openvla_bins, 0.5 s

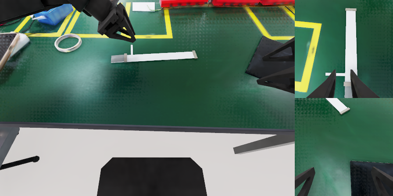R 324 -80 359, -60 5 80, 53 -72 44, 100. L -48 -188 395, 63 33 70, 11 86 -51, 25. Base. Camera 321, 0 -50 -87

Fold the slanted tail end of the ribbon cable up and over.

96 107 129 152 84 133 211 148 137 136 133 129 128 109 128 128 128
